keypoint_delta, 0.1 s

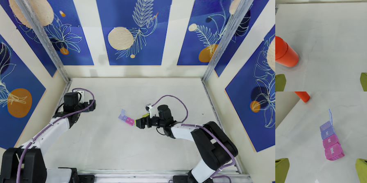R 4 761 395, -84 42 35, 54 55 63, 82. L -334 698 480, -5 62 78, 100 2 5, 89. Camera 860, -1 78 63, 100 1 0

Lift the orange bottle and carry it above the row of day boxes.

R507478496494455498479479501 L470494502488504505482509482
